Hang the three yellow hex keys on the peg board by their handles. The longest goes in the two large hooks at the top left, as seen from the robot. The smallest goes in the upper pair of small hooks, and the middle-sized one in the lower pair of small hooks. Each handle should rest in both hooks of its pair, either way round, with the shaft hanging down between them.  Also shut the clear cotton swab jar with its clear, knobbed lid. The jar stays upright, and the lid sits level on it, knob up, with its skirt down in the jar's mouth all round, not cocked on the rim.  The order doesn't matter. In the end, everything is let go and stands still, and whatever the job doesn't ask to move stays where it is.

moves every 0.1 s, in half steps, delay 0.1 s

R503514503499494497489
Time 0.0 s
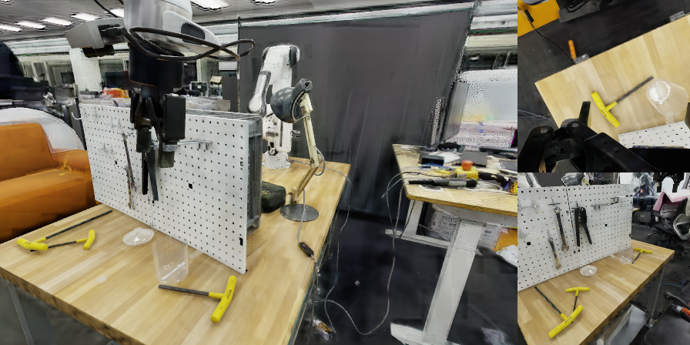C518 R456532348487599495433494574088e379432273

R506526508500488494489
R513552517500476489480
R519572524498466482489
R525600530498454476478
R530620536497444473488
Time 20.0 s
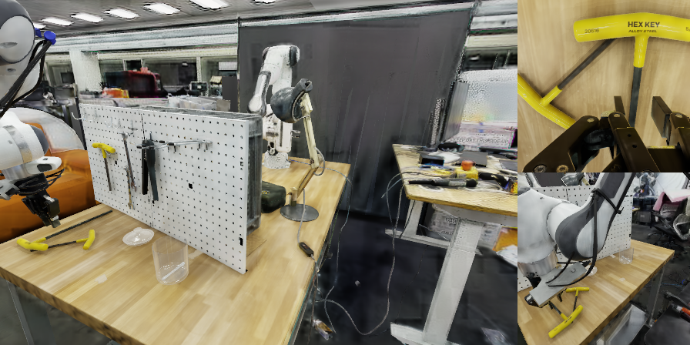C518 R336608429512599510407508537032e388474348

R502496505
R502496505
R502496505
R502496505
R502512507499502496500
R503528510498502495500
R502546507496502494500
R498558506496502494500
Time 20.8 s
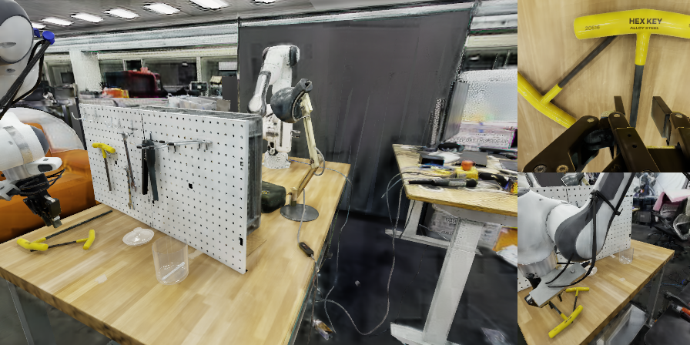C518 R337609430514599510407509537032e387475348

R497560503495502496500
R497554503
R496538505
R497524508
R499516508
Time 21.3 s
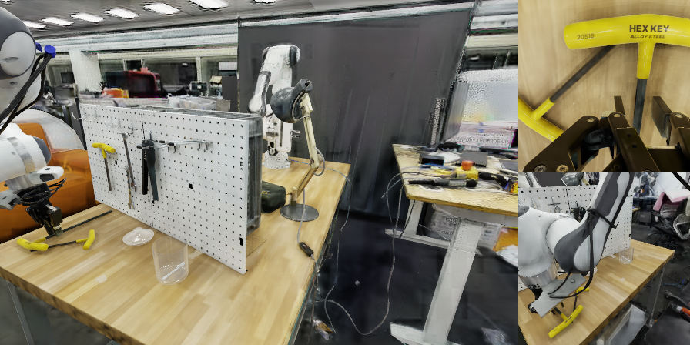C518 R336616430515599508408511537032e385480351

R500512506
R501512504
R499512502
R499512502501500498468
R499510502501500498468
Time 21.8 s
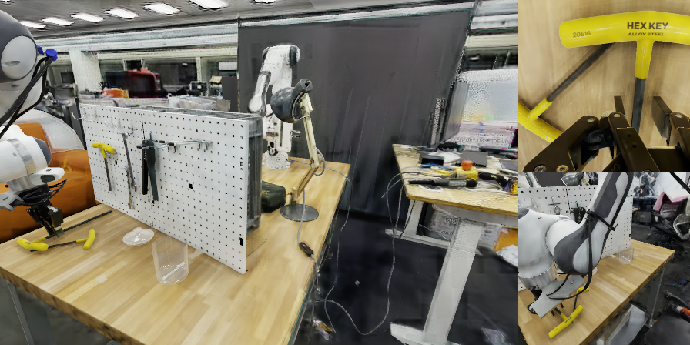C518 R336617431515599508408511537030e385481351

R502506501501500498471
R502500501500500500481
R502498501500500500490
R503496499500500500491
R503496499500500500491
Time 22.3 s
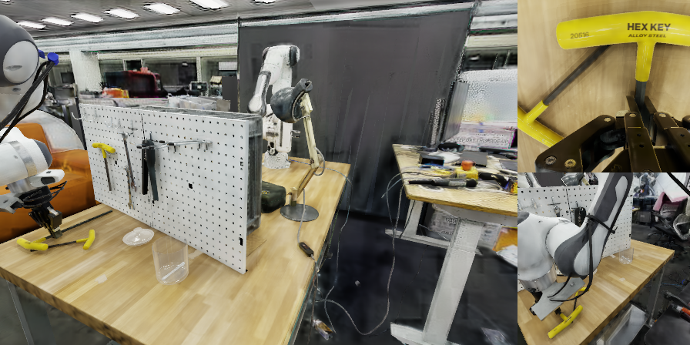C518 R336619431516598508408511537009e385482352

R501496498500500500491
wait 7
R501482498
R501466498
R501456498499498497491
R501448498498494495491
R498442493495482490491
R495438490491472484491
R494428492487458476491
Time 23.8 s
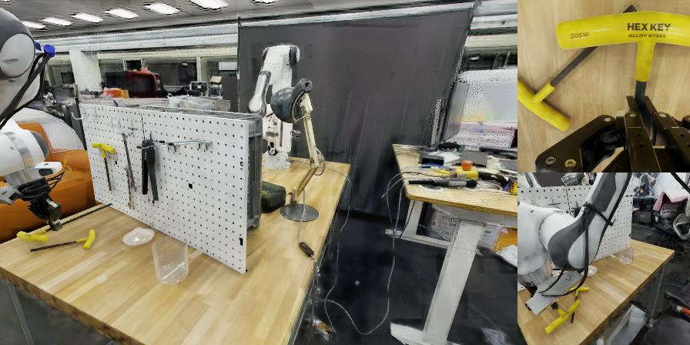C518 R336612432519598509407515534009e384479351

R493418495485448469491
R492406506482438460491
R490398516482430454491
R488396528480424448491
R489398537479420446491
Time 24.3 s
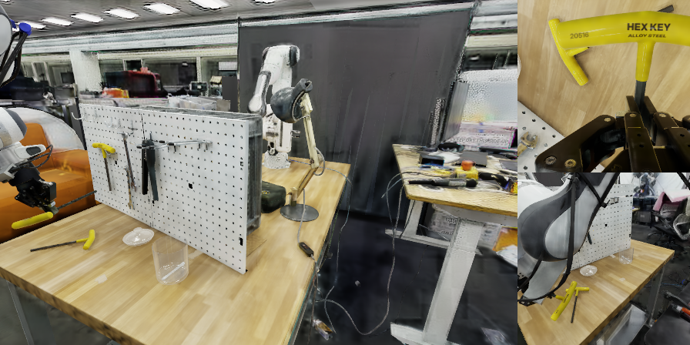C518 R336597433538592510407538501009e377473348

R493404544477420443491
R495410549477422443491
R498414554476422441491
R499414557474424440491
R496414560473426438491
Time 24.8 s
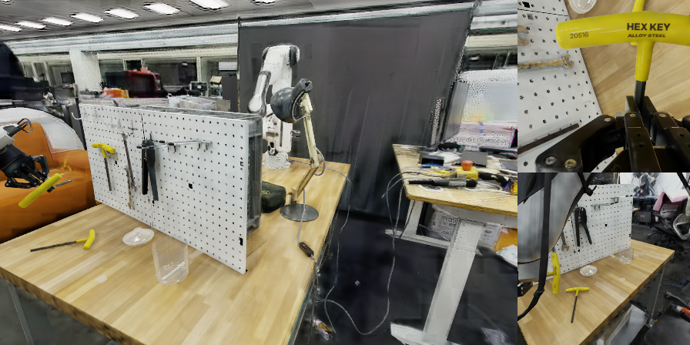C518 R335579440560576524437564455009e366471346

R493414561471428437491
R491414562470428434491
R488416564471430433491
R486416565469432430491
R486418565469434430491
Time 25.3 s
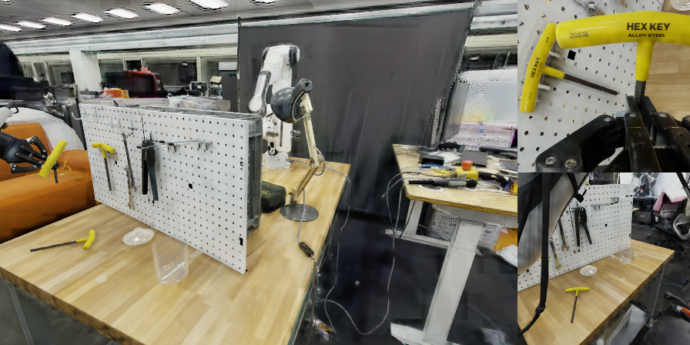C518 R333564451571555544491569428009e359471344

R485420567468436427491
R484422569469438426491
R486426571467440425491
R483430572467440425491
R486440571466444427491
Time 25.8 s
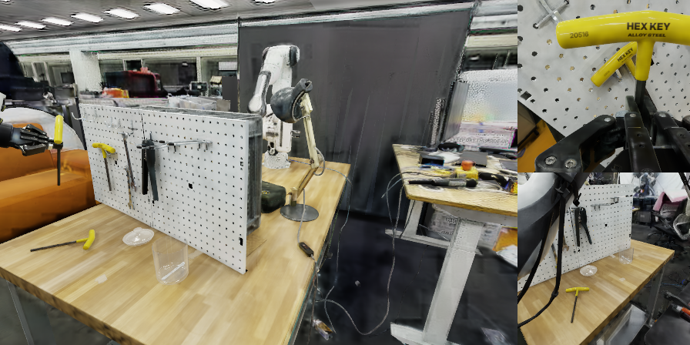C518 R332549464570531564547547426009e355470342

R488448570468446429491
R496462560471454439491
R499474551472460448491
R501486534478470460491
R500494523481476470491
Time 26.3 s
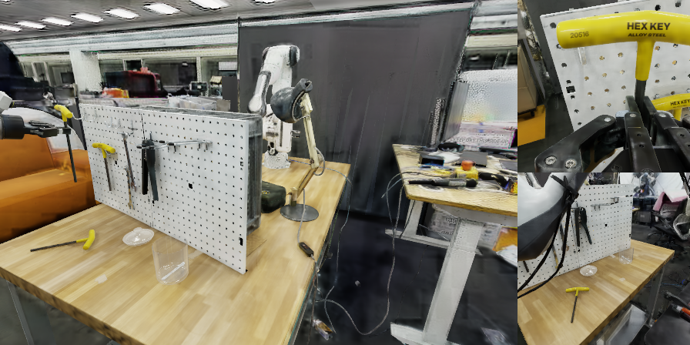C518 R331539476560516578578512438009e355469342

R496502511486482480491
R495506502488486487491
R494508498490490492491
R495508496491492495491
R498508495491492495491
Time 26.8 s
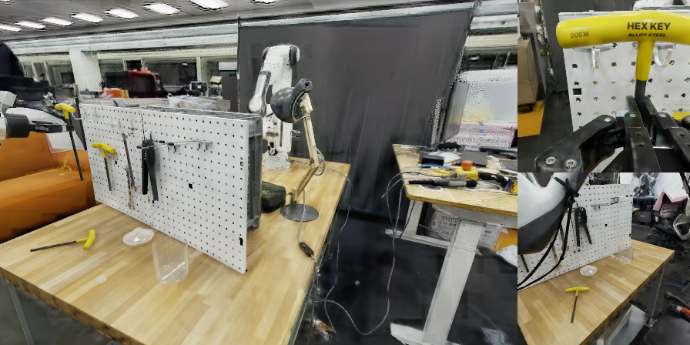C518 R331537479557514581582503443009e356469342

R498508495493492495491
R499506496494494498491
R499504496
R497500497
hold
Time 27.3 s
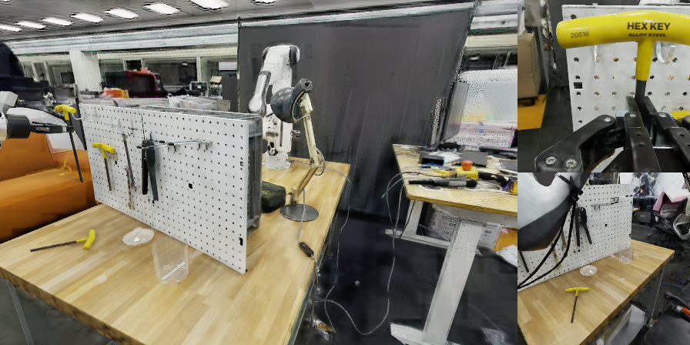C518 R331538479554515583584500445009e356467341

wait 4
R502502501
hold
hold
hold
R510504514
R519504526
R526504541
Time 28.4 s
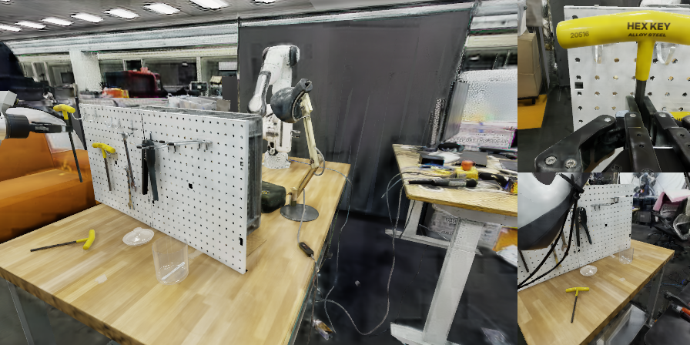C518 R331538479554515583584499446009e356467341

R530504555
R529506561
R527508562
R521512556
R514512550
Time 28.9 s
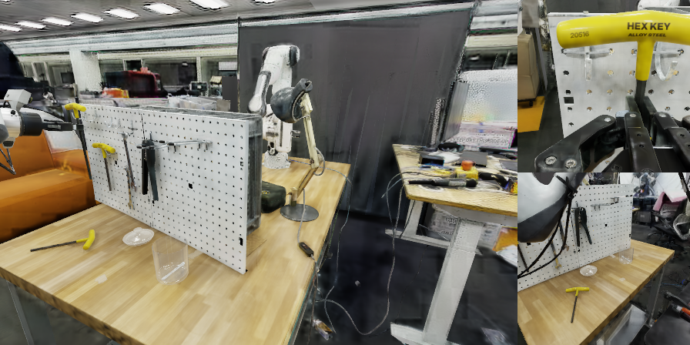C518 R338537485554516582583500445009e358469342

R505518540
R501522534
R496528528
R496530524
R496530524
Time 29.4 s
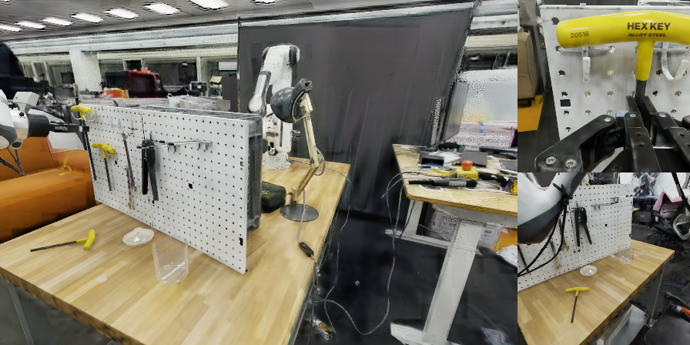C518 R340540488555517582583500444009e358472344

R495530521
R495526521
R495524521
R495516521
R493512521
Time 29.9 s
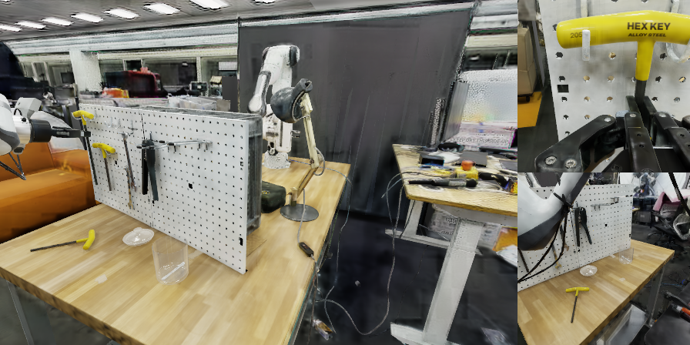C518 R340544488555517582583499444009e358474346

R493508519
R493506519
R493506519504498499523
R493506519504498499523
R494506517504498501523
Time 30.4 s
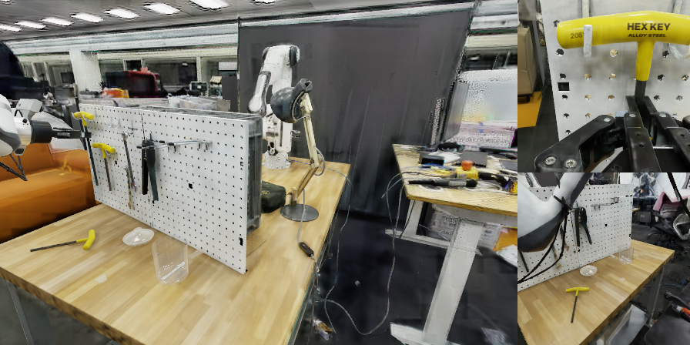C518 R340545489555517582583498445014e358475346

R496510511502500501514
R498510506502500501505
R497506501
R501502498
hold
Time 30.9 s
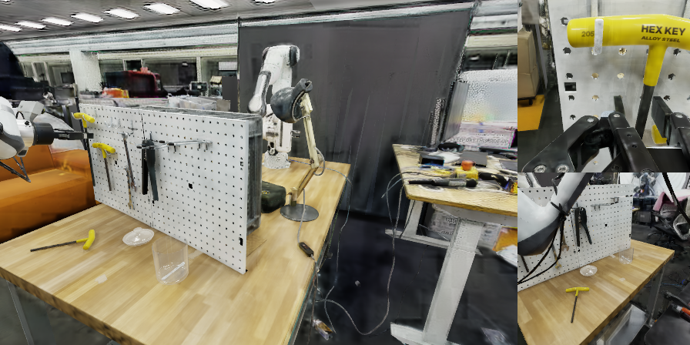C518 R339546491554515583584499445032e357478347

R501496496
R501496496
R501496496
R501496496
R501496496
R501496496
R501498496
R493498483
R485498471
R480498459497502501500
R480500448497502503500
R486510438488506511500
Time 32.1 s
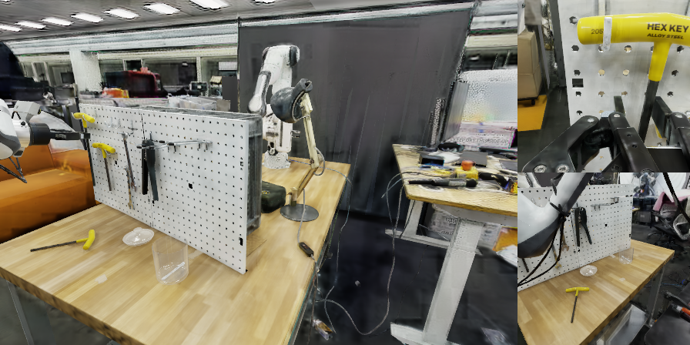C518 R336546490553515583584500446032e356477347

R493518428481510517500
R503536412472514526500
R509550401465516534500
R521572385458520542500
R529588375451520549500
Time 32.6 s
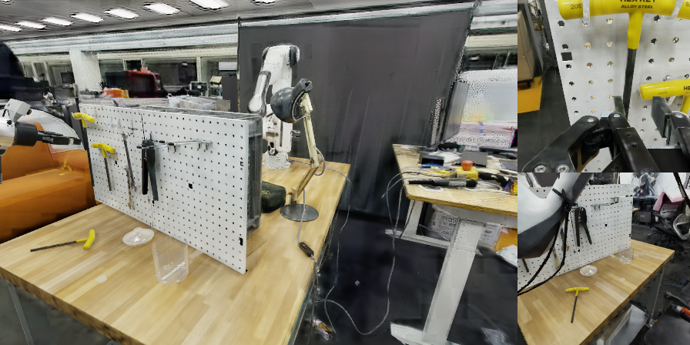C518 R334551479556531577580505440032e357471344

R537600369448522552500
R541604364446520551500
R544606363448520552500
R542608362447520554500
R540608361449522554500
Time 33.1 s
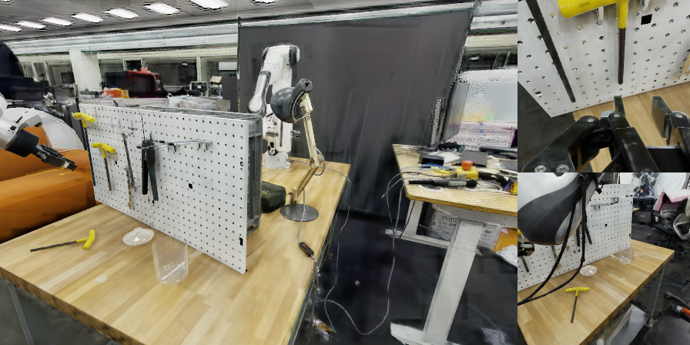C518 R341570458551567554566510426032e367464341

R539606365451522555500
R534604366454522554500
R531604369455520556500
R525600380458520553500
R519596390463518553500
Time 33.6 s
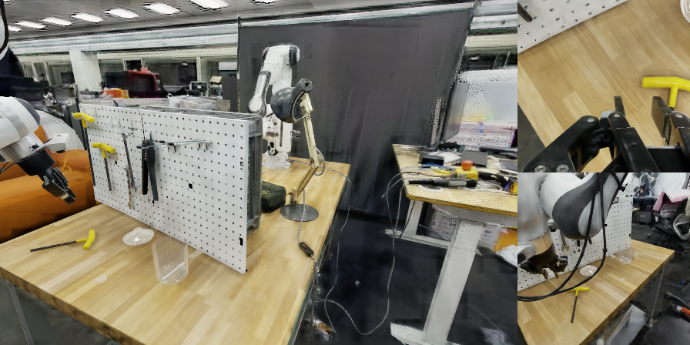C518 R350591436532592523549505413032e381462340

R507586413468516548500
R497578431473512546500
R486560455480508538500
R479544469485504531500
R474524484492502523500
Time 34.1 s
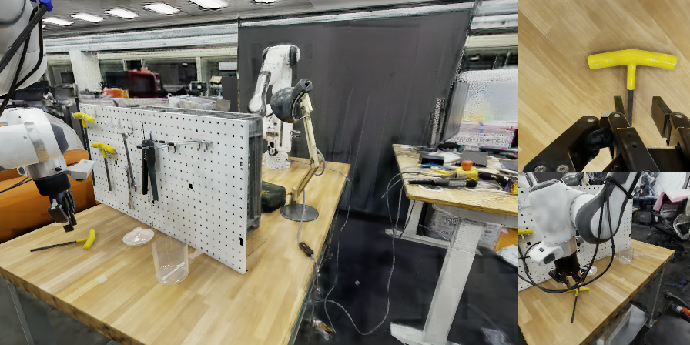C518 R357607422511599504538499407032e393466341

R473508493494498517500
R473498497498496512500
R477494500499496510500
R478494501499496510500
R480494502499496510500
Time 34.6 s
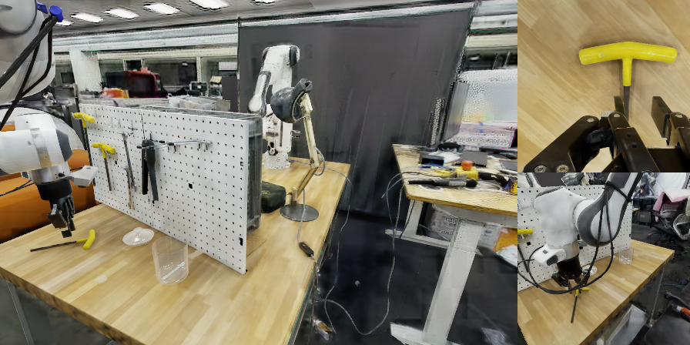C518 R355609420507600501536499407032e396468342

R485496501499498508500
R491498501500498506500
R496502499
R497502497
R499502497
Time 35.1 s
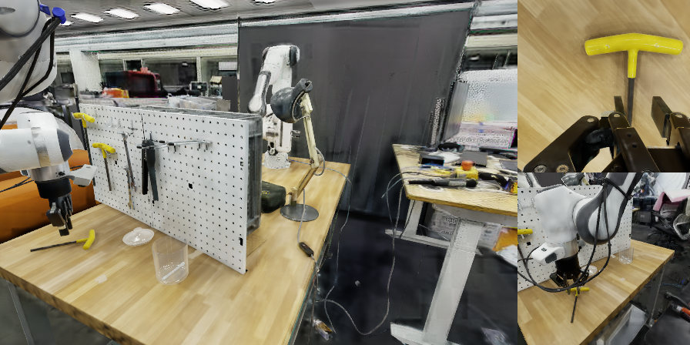C518 R353608421503600501538500407032e397468342

hold
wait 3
R503510499
R502522501
R502536501
R503548503501498498500
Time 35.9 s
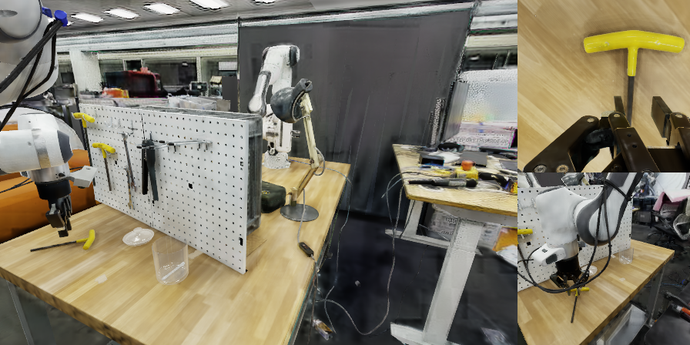C518 R353610420502600501538500407032e398469343

R506554506
R507552511502498494500
R507544515504498495500
R505536521505498493500
R507524522505498493500
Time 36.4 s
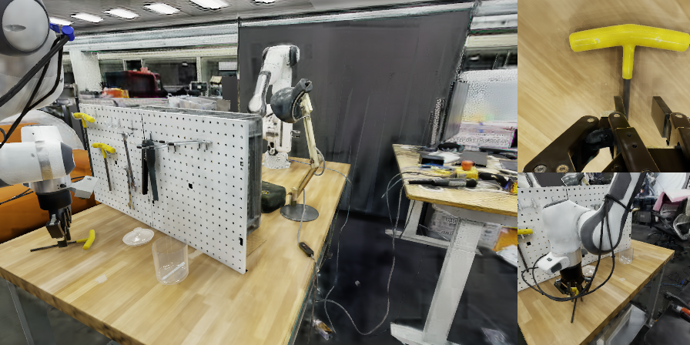C518 R352617418500600499538499408032e398473345

R507516522505498493500
R507512522505500493500
R509510522505500493500
R510510520505500493500
R510510518505500493500
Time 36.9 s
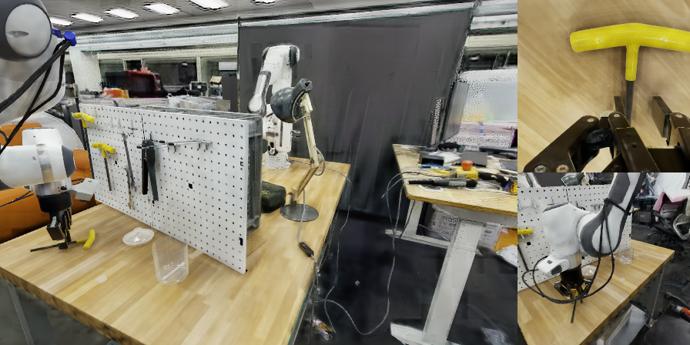C518 R352618419500600499538499408032e397474346

R507510515505500493468
R503508510503500497468
R500504506503500499471
R501502503500502500481
R502502501500502500490
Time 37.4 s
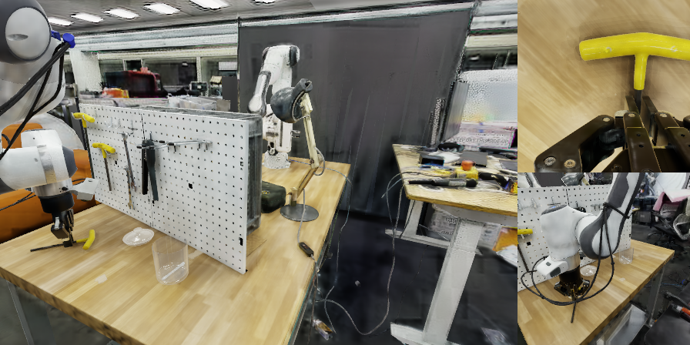C518 R353620421503600501539500408009e396475347

R501502498500500500493
R501502498500500500493
R501502498500500500493
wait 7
R501486498
R501470498
R502450501501498496493
R501430503505498493493
R504398508510494484493
R505374510515490476493
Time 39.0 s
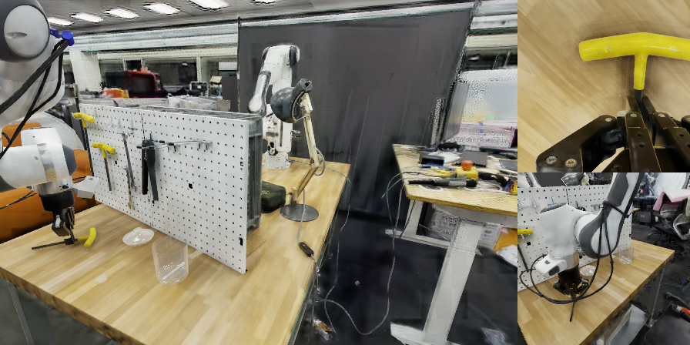C518 R353617423504600503539501408007e395473346

R509344516525486460493
R517326519530484449493
R524314528539482437493
R535312533543480432493
R541316542548480430493
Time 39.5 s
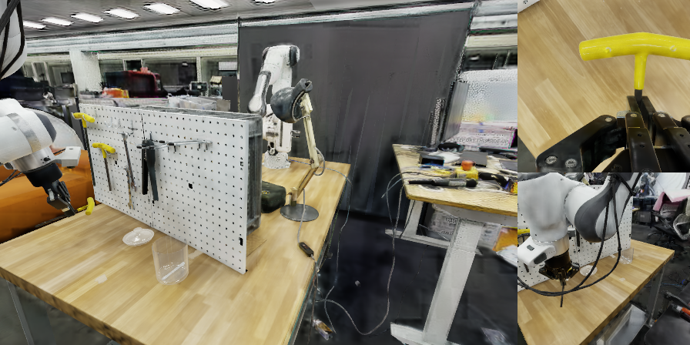C518 R353595431524594523550508414007e385461339

R544322545550480429493
R545332547552480429493
R544338549554480430493
R543344553555478432493
R542346555557478433493
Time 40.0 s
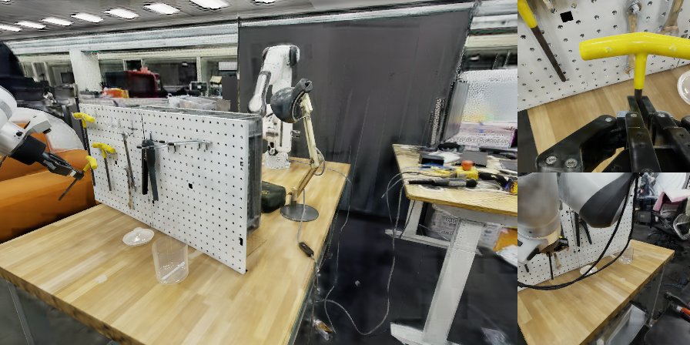C518 R358568444552564556567509427007e373451330

R542356555557478435493
R541364552555480439493
R536386542550484448493
R534406537545486456493
R527432526535490468493
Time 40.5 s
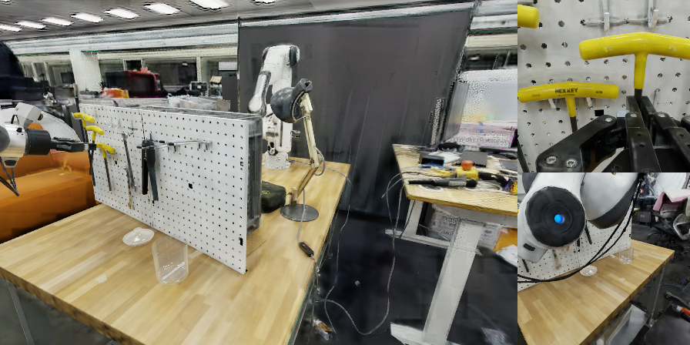C518 R364548457557519580581503441007e368451329

R521450518528494476493
R514462507519498483493
R509466499512502489493
R504468495510504495493
R505466493508504496493
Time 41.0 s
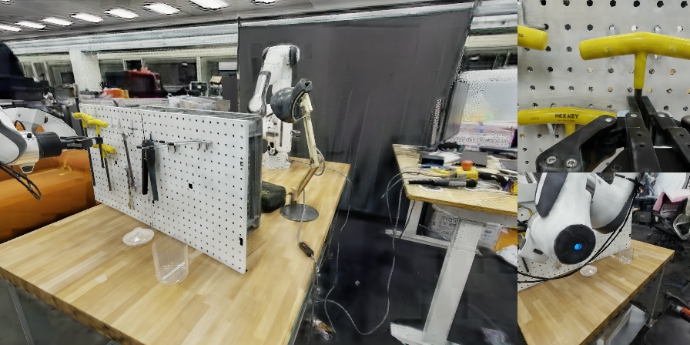C518 R367544461553504584584500446007e367453331

R505468493508504496493
R506468494508504496493
R506472494507504498493
R504478495
R502484494
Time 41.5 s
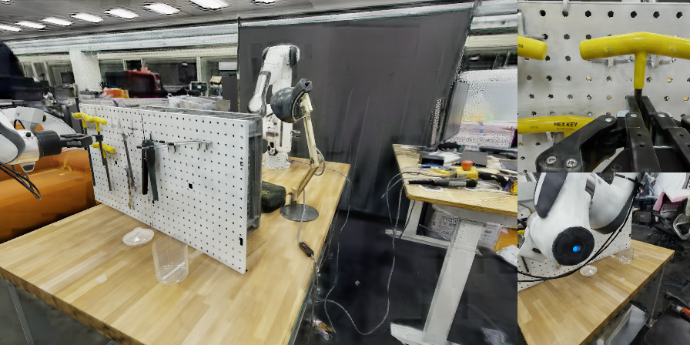C518 R367542461555501584584500445007e367453331

R500492494
R500498494
R501502492
R503504492
R504504495
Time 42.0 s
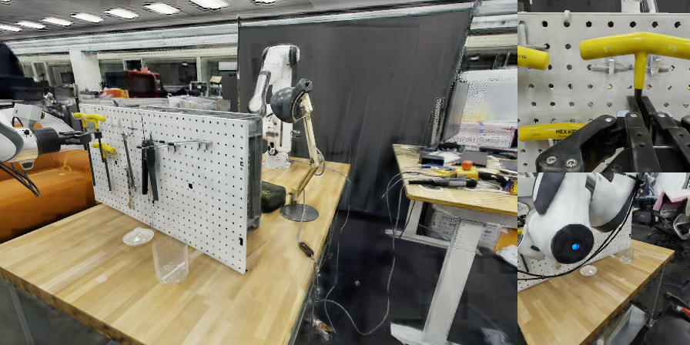C518 R367540460555500584584500445007e367453331

R505502498
R504502499
R504502499
hold
hold
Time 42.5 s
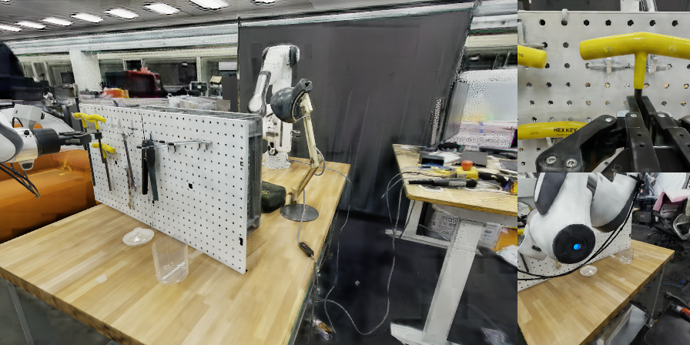C518 R368540460555500584584501445007e367452330

hold
hold
R508500513
R516502527498502499493
R524502540
R528502554
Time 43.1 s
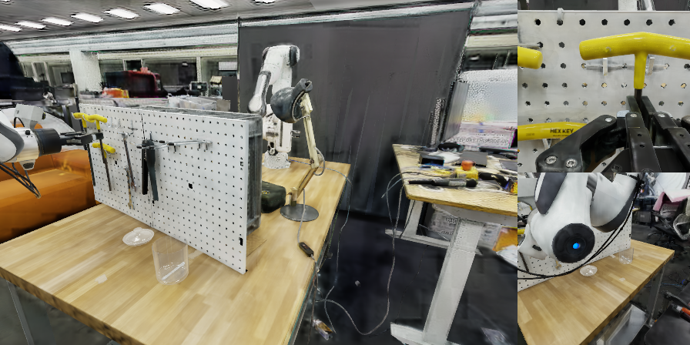C518 R369540460556500583583501444007e367453331

R526508560
R520512564
R513520560
R506522555498496495493
R501528547498494495493
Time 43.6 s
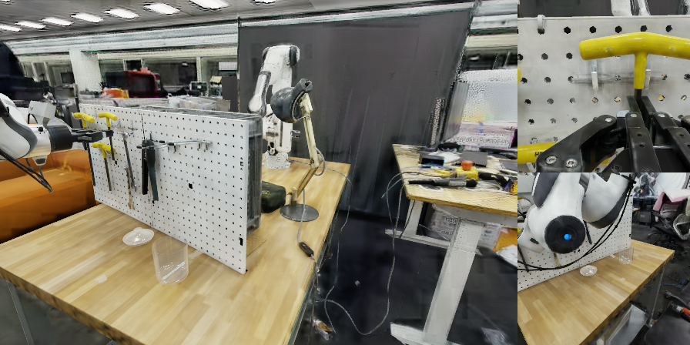C518 R375539465558500581581503442007e369454332

R496534541498494495493
R494534536498494495493
R493532533498494495493
R493524532498494495493
R494518530499494496493
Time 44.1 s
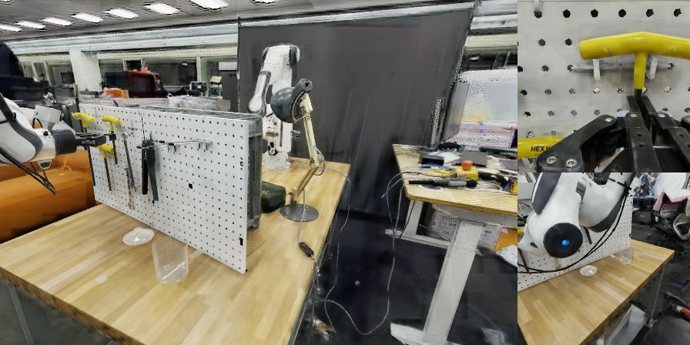C518 R375542467558501581581502442007e369456335

R493516527499494496493
R491516526499494496493
R491516526499494496525
R491516526499494496525
R494514523499494496524
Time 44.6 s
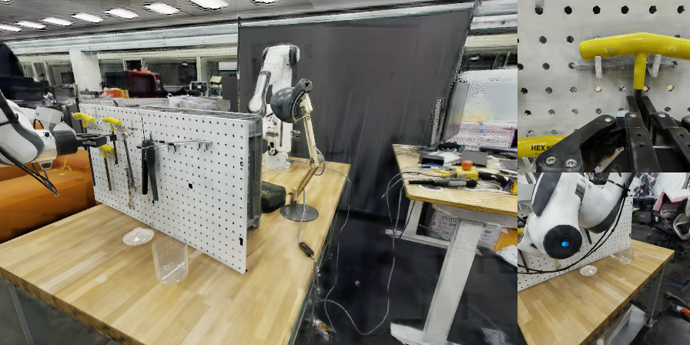C518 R375543468558501582582502442013e369457336

R494512517499496497515
R494508511498498499506
R496502505
R497498501
R501496498
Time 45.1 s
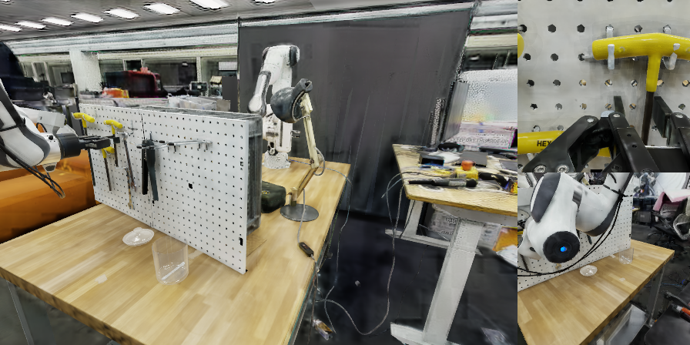C518 R374545471556500583583500444032e369460338

R501498496
R502498494
R502498494
R502498494
R502498494
R502498494
R502498494
R494498481
R486498468
R480498459501502503500
R479498452502504505500
